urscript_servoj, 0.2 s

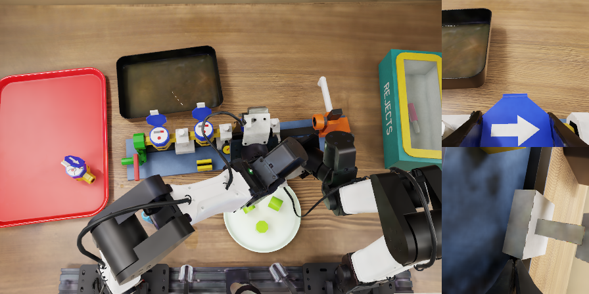R joints 8 100 17 46 -22 -100, 328 -131 27, 67 49 -56, 51 24 83, 3. L joints -57 108 59 -3 -52 -43, 340 -32 105, 87 10 -49, 11 -99 0, 44. Camera 24 35 906, 31 0 -95, -1 -100 0
servoj([0.1470, 1.7416, 0.3025, 0.7945, -0.3897, -1.7387]) # right
rq_move(248) # right
servoj([-1.0022, 1.8866, 1.0322, -0.0440, -0.8991, -0.7442]) # left
rq_move(134) # left

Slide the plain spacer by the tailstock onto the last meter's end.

servoj([0.1948, 1.7290, 0.2918, 0.8028, -0.3356, -1.6918]) # right
rq_move(252) # right
rq_move(166) # left
